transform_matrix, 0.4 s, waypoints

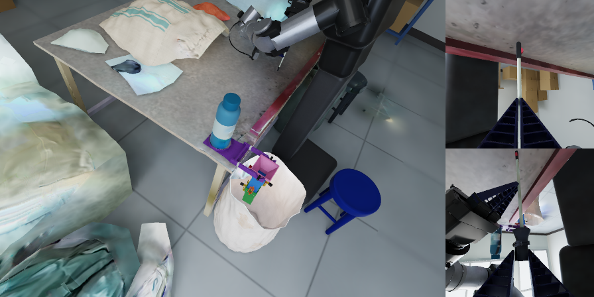R 221 -8 254, -38 62 -68, -86 -51 2, 22. L 224 0 126, -58 -57 -58, 70 -71 0, 5. Camera -246 1158 868, 29 -51 -81, -72 -67 17
right matrix: 0.333 -0.861 -0.383 0.221 -0.598 -0.507 0.621 -0.008 -0.729 0.022 -0.684 0.254; gripper: 0.022
left matrix: 0.416 0.704 -0.575 0.224 0.408 -0.710 -0.575 0.000 -0.813 0.004 -0.582 0.126; gripper: 0.005

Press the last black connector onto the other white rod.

right matrix: 0.328 -0.863 -0.384 0.220 -0.598 -0.504 0.624 -0.007 -0.732 0.025 -0.681 0.211; gripper: 0.000
left matrix: 0.416 0.705 -0.574 0.223 0.410 -0.709 -0.574 0.000 -0.812 0.003 -0.584 0.114; gripper: 0.000
